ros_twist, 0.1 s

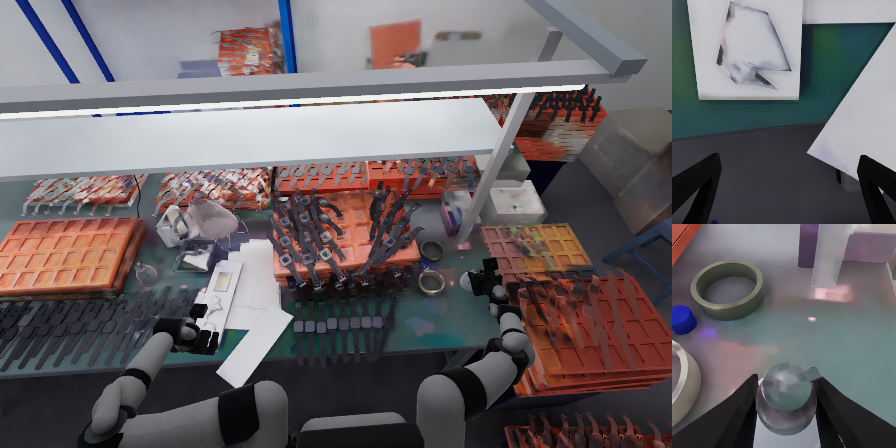R 556 -508 91, 86 14 -49, 16 -99 -1, 35. L 338 448 118, 19 -2 -98, -13 -99 -1, 88. Camera -47 31 1179, 63 -3 -78, -6 -100 -1

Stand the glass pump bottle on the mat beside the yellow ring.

right_twist: {linear: {x: -0.002, y: -0.002, z: -0.020}, angular: {x: 0.00, y: 0.00, z: 0.00}}
right_gripper: {position: 0.028}
left_twist: {linear: {x: 0.000, y: 0.000, z: 0.000}, angular: {x: 0.00, y: 0.00, z: 0.00}}
left_gripper: {position: 0.090}
